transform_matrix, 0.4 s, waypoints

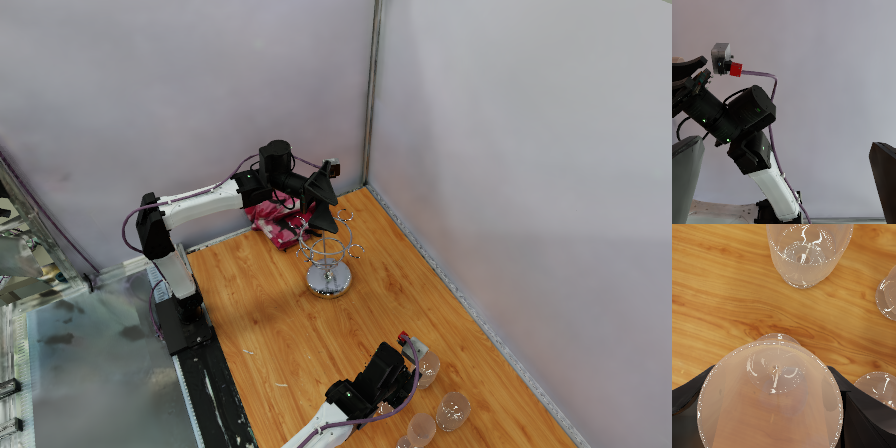R 387 -177 182, 74 25 -63, 30 -95 -2, 54. L 395 141 438, 56 -83 -2, 1 -1 100, 92. Camera 88 -442 1174, 31 57 -76, 88 -47 0
right matrix: 0.602 0.304 0.738 0.387 0.176 -0.953 0.248 -0.177 0.779 -0.019 -0.627 0.182; gripper: 0.054
left matrix: 0.830 0.009 0.557 0.395 0.558 -0.015 -0.830 0.141 0.001 1.000 -0.017 0.438; gripper: 0.092

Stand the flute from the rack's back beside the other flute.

right matrix: 0.627 0.315 0.713 0.379 0.210 -0.949 0.235 -0.180 0.750 0.002 -0.661 0.167; gripper: 0.014
left gripper: 0.093
